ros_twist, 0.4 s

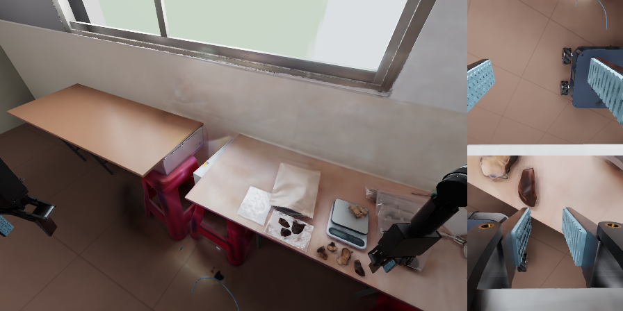R 380 -436 78, -1 0 -100, 3 -100 0, 32. L 363 445 315, -3 1 -100, 1 -100 -1, 84. Base. Camera 107 4 764, 75 -1 -66, -1 -100 0

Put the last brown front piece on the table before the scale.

right_twist: {linear: {x: -0.096, y: -0.098, z: 0.120}, angular: {x: -0.01, y: 0.00, z: -0.03}}
right_gripper: {position: 0.033}
left_twist: {linear: {x: 0.000, y: 0.000, z: 0.000}, angular: {x: 0.00, y: 0.00, z: 0.00}}
left_gripper: {position: 0.084}
cmd_vel: {linear: {x: 0.000, y: 0.000}, angular: {z: -0.009}}
